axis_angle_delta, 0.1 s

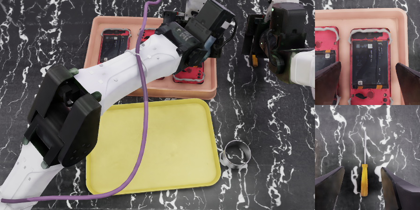R 502 -272 55, 82 -5 -56, -6 -100 0, 58. L 485 -87 73, 79 -5 -61, -7 -100 -1, 90. Camera -6 -7 710, 44 0 -90, 1 -100 0

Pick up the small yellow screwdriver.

right position: -1.0 -0.1 -1.2; rotation: -0.04 0.18 -0.98 0.9; gripper: 4.0
left position: -0.8 -0.3 -1.7; rotation: -0.68 0.05 -0.73 0.2
